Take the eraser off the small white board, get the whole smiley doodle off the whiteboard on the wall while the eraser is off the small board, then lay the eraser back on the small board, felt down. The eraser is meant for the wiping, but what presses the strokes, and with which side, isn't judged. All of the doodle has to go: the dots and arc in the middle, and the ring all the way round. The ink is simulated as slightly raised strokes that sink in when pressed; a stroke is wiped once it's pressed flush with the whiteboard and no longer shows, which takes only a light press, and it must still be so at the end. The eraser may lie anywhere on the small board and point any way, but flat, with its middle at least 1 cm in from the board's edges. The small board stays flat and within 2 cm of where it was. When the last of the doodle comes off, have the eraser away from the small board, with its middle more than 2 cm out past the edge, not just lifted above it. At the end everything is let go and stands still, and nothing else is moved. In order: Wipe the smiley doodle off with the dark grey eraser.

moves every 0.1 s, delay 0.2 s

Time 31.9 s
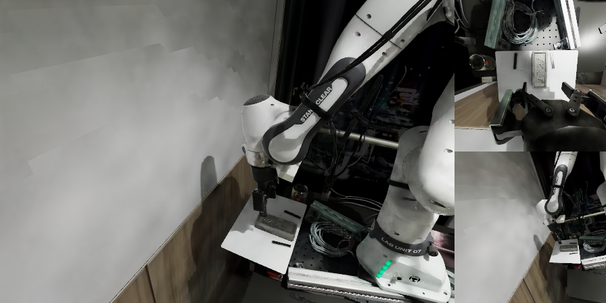C532 R535650393517598491457499410089e605504368

R508498500
R506497501
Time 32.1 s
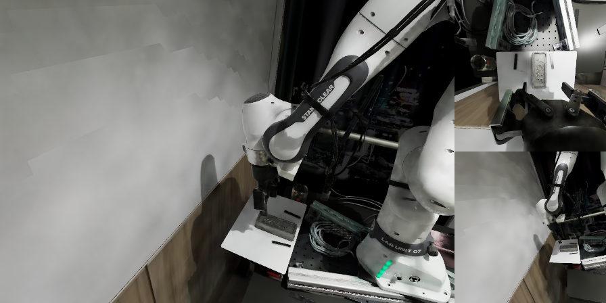C532 R536649393517598491457499410089e606504368

R504497502
R503497502
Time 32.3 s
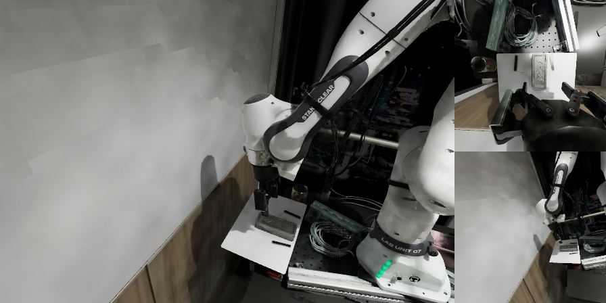C532 R537649392518598490457499410089e607504367

R502498502
hold
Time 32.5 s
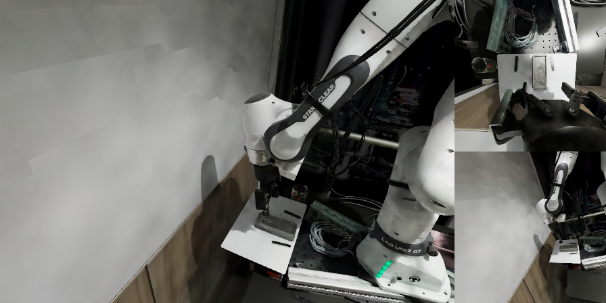C532 R537649392518598490457499410089e607504367

hold
hold
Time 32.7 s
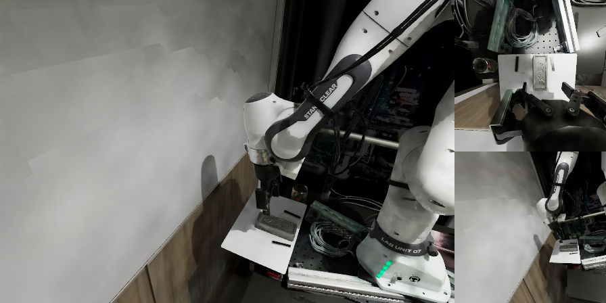C532 R538649393518598490457499410089e608504367

hold
hold
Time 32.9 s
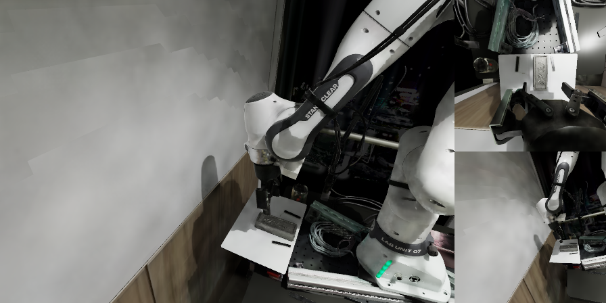C532 R538648393518598491457499410089e608504367

hold
hold
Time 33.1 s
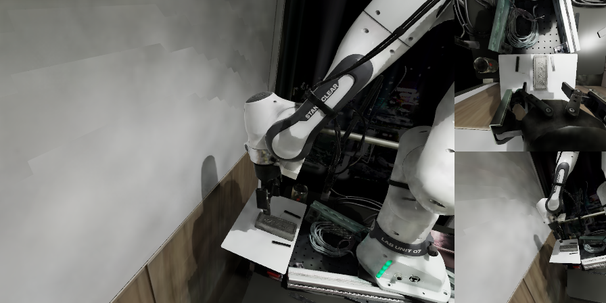C532 R538648393518598491457499410089e608504367

hold
hold
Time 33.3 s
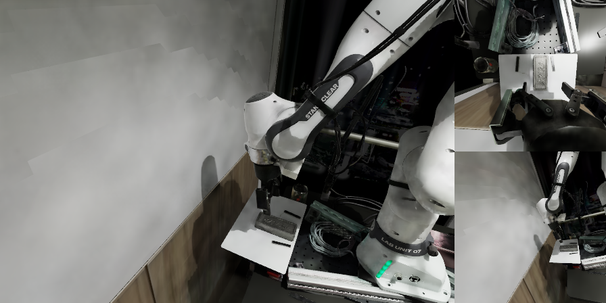C532 R538648393518598491457499410089e608504367

hold
hold
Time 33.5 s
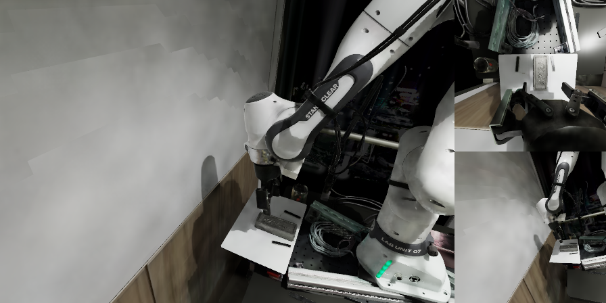C532 R538648393518598491457499410089e608504367

hold
hold
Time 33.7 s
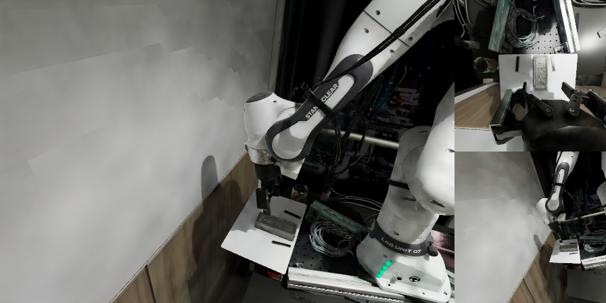C532 R538648393518598491457499410089e608504367

hold
hold
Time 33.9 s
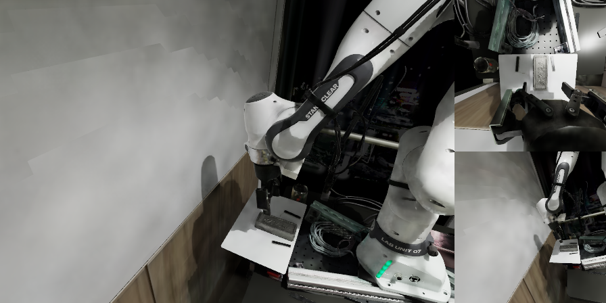C532 R538648393518598491457499410089e608504367

done
